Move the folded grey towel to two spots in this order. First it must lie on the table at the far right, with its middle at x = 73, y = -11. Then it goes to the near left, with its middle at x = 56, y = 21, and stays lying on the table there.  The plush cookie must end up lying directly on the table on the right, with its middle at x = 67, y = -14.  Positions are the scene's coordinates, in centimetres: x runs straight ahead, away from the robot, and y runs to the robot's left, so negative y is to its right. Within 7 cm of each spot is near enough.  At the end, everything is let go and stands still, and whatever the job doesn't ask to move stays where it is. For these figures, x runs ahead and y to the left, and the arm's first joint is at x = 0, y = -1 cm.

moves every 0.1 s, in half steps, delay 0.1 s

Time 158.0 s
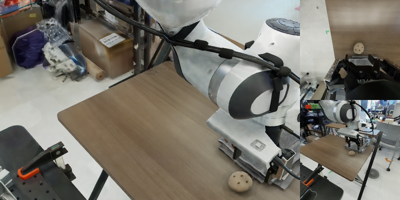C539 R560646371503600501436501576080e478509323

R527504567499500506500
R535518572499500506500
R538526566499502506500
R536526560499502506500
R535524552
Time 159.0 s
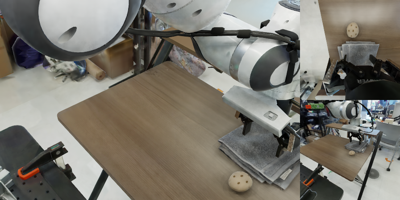C539 R570647389502600500435502576089e481525330

R510508521
R508508521
R506508517501502506500
R501506512501502506500
R497506508501502506500
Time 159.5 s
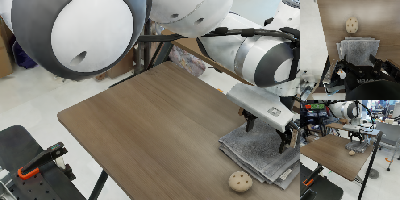C539 R573647392503600500435502576088e481530332

R495504506501500506500
R493504505501500506500
R492502503501500506500
R491502505501500506500
R493502505
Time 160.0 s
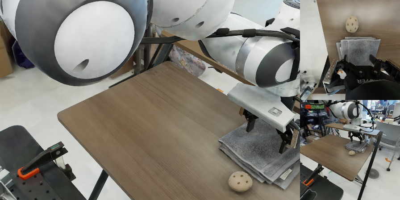C539 R573648392502600499436502576088e481532332

R498500504
hold
hold
hold
hold
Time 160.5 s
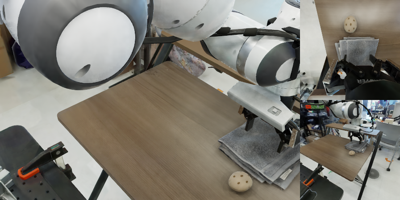C539 R572648393500600500436500577088e481533332

hold
hold
hold
hold
hold
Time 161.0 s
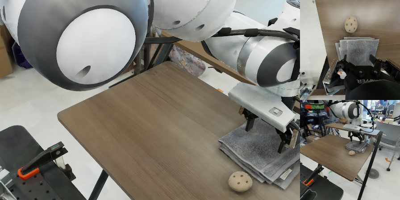C539 R573648393500600500436500576088e481533332

hold
R496520500
R496540498
R496552498
R500558500
R508548505
R511538507
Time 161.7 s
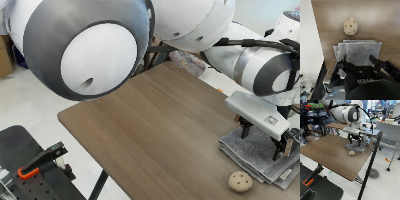C539 R570655391498600499436499576088e482536332

R513528509503500494500
R511526511
R495524526
R480524542
R460522562
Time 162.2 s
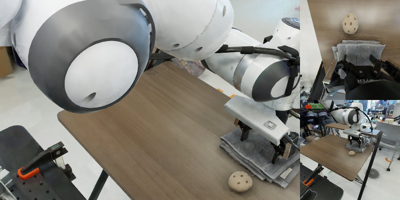C539 R570657393498600500435499576088e481539333

R446520577
R444520575501504494500
R438518572501506494500
R435518566500506496500
R436516554498506496500
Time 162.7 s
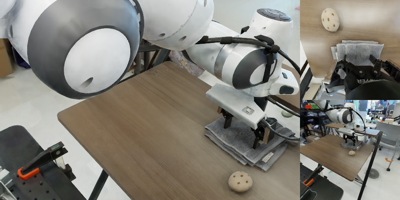C539 R562658406498600500434498575088e478540338

R429516551498506496500
R419514548498506496500
R420514540498506496500
R410514535498506498500
R404514531496506498500
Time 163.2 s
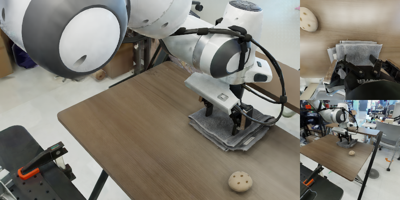C539 R549658419499600501434498575088e473537343

R407514523496506498500
R400514518496506498500
R396512512496506498500
R401512504496506498500
R396512498496504498500
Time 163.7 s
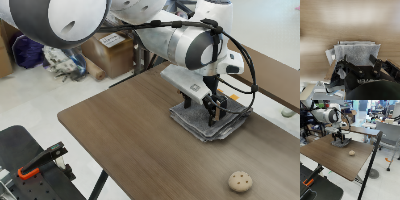C539 R536658426499600501434498575088e469532347

R390512493496504498500
R395512487496506496500
R391512481496506498500
R388512475496504496500
R395510467496504496500
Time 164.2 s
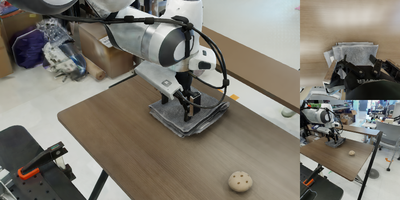C539 R520658430498600502434498575088e463524350

R391510461496504496500
R390510455494504497500
R398510452494504497500
R397510447494504495500
R395510443496504496500
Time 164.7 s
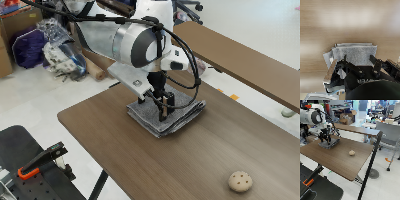C539 R503658429498600502434497575088e458516352

R401510442496504496500
R398510435494504495500
R396510431494504495500
R406510432494504495500
R416510433494504495500
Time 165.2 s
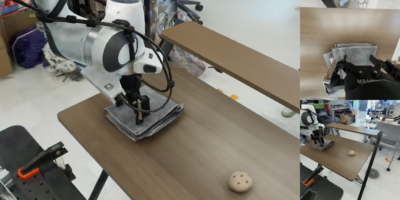C539 R485658425498600502434498575089e451508353

R426510436496504496500
R447508444496504496500
R465506450496504498500
R478496458496504498500
R487486465
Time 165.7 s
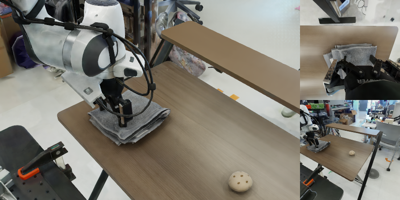C539 R477658421499600501434498575089e447504353

R491460469
R493434473
R495390469498504496500
R496354463
R494330455
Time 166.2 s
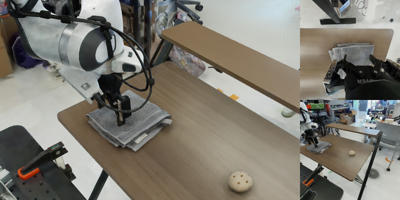C539 R477652420499600501434498575088e446499350

R492364455
R491366449
R489390449
R489402453
R488430461
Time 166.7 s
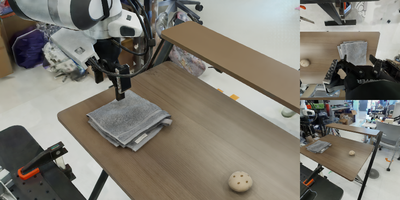C539 R478629417500600500435500576088e440484340

R487456467
R489478473
R488488477
R490492479
R492490481
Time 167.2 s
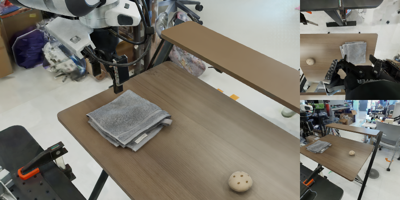C539 R477623415500600500435500576088e438480335

R493488485
R497488490
R498490496
R500496500
R500500502
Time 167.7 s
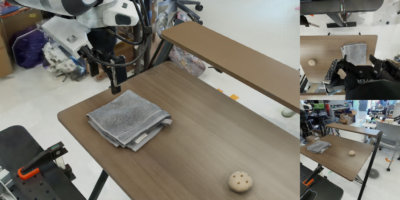C539 R476621412500600500435500576088e437478333

R500504502
R502504504
R502504504
R502504504
R502504504
R502504504
R502504504
R502504504
R502504504
R502504504
R502504504
R502504504
R502504504
R502502504
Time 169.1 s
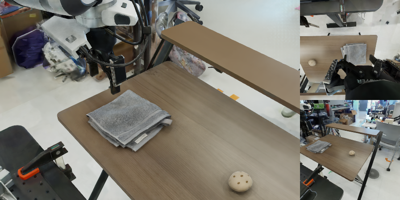C539 R476621412500600500436500577088e437478333

hold
hold
hold
hold
hold
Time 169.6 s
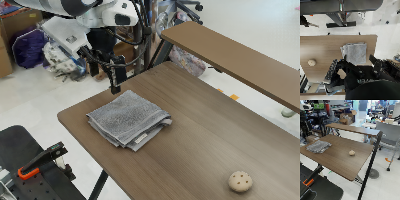C539 R476621413500600500436500577088e437478333

done
